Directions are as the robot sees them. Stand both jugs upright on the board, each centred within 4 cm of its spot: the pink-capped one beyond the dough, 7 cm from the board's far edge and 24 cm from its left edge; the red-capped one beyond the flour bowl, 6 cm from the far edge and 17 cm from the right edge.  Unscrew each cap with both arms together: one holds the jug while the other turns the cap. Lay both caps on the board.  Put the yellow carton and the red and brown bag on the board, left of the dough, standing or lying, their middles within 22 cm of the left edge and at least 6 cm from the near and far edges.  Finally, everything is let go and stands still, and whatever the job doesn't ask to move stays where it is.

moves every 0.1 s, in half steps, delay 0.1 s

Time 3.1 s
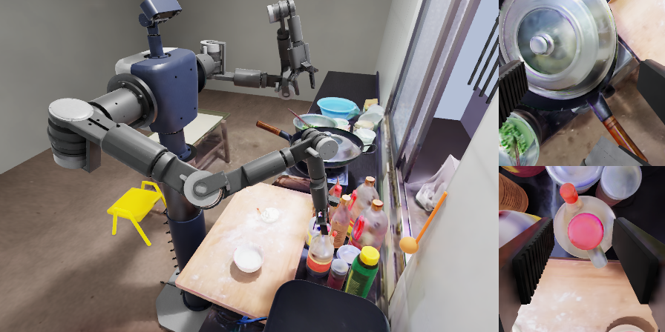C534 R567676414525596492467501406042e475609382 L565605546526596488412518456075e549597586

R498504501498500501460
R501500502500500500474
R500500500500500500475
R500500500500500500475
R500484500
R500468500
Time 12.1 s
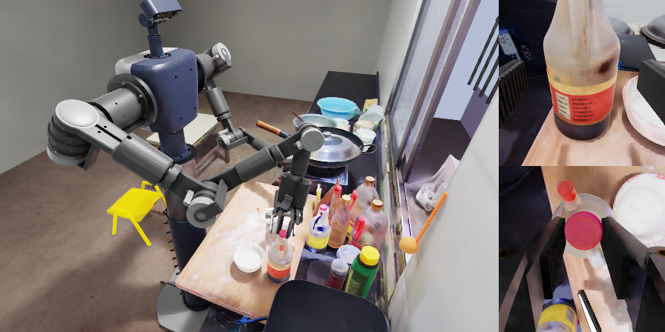C534 R529671403485597479418500558027e473625401 L531692419482518403402501518075e490663559

hold
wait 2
L496490484
L495478468
L489472459
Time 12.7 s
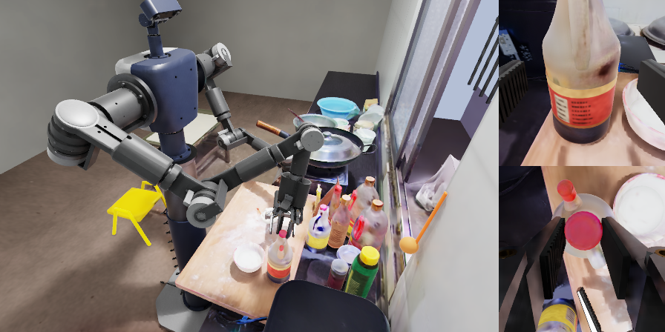C534 R529671403485597479418500558027e473625401 L531691416483518403402500518075e491662557

L490468457e524484491
L490470457e532482495
L492476460
L493476464
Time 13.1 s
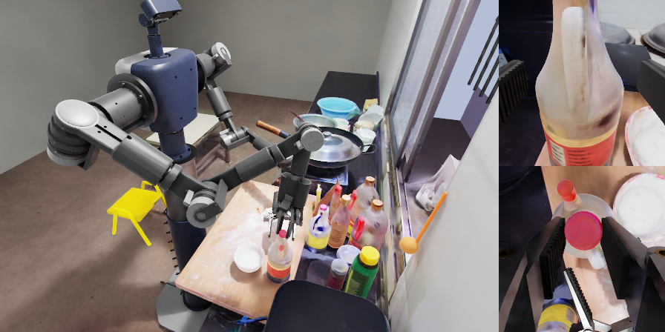C534 R529671403485597479418500558027e473625401 L529685408483518403402500517075e494660554

L491474465
L493480470500500500476e526482495
L495484476500500500476e530484500
L499496492501500497460
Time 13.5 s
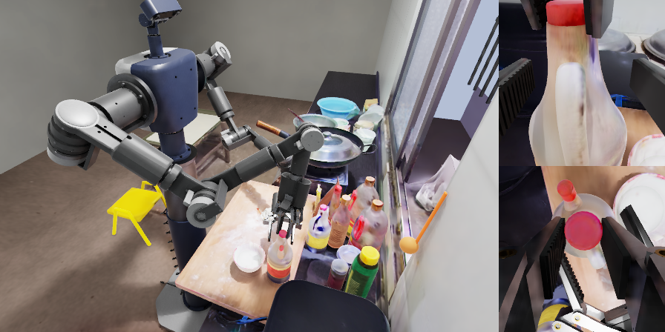C534 R529671403485597479418500558027e473625401 L528680400483517403402500517049e497656551

L502498499500500500470
L498502501500500500479
L500500500500500500480
L500500500501500502480
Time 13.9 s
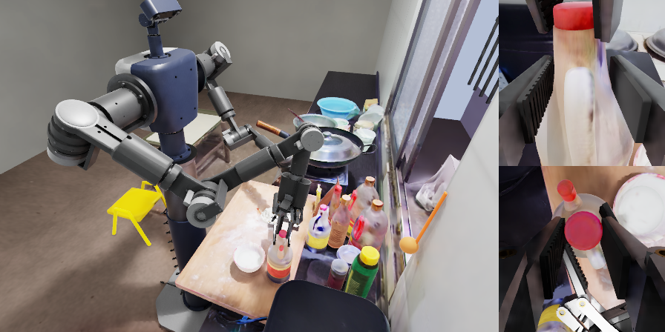C534 R529671403485597479418500558027e472626400 L528680400483518403401500517040e499656551

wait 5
R500498500514500491514
R500496500525500482509
R498500494529502481508
R498500494529502481500
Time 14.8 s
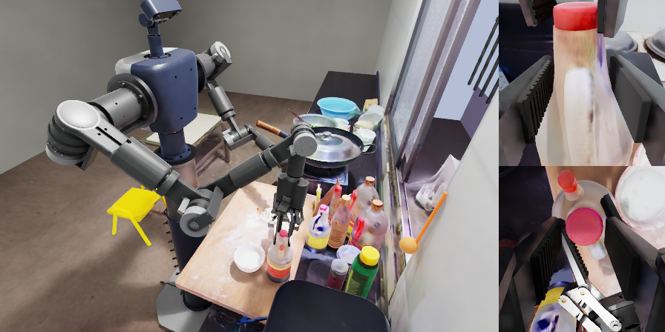C534 R530671404495599491418501557033e470630398 L528680400483518403401500517040e499656551

R497502492515502488467
R497502492501502497467
R497502499500500500475
R500500500500498500475
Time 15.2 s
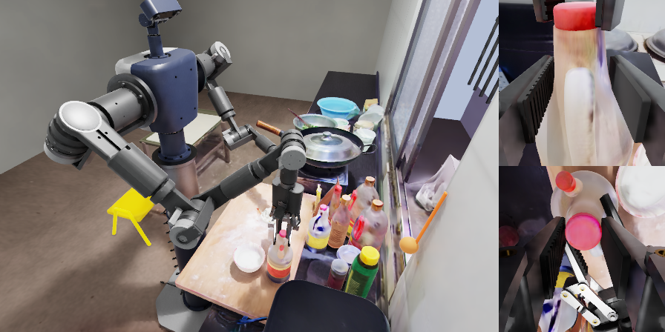C534 R529670403501600501418500558027e466635393 L528680400483518403401500517040e499656551

R500500500500500500475
R500500500500458500490
R500498500500416500490
R500498494498410501490
R500498494498408501490
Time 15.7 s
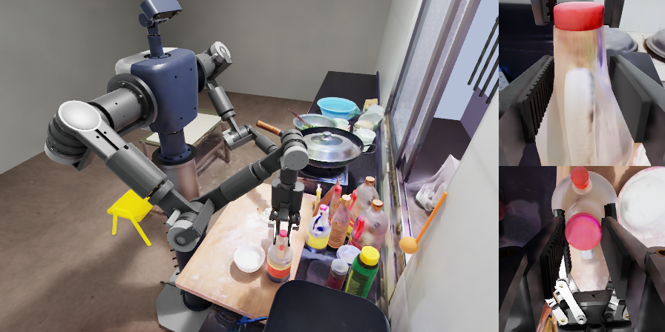C534 R529670403501600501402501519027e466634389 L528680400483518403401500517040e499656551

R500496494498408501490
R500496494498410501490
R500496494500410500490
R500496496499410498490
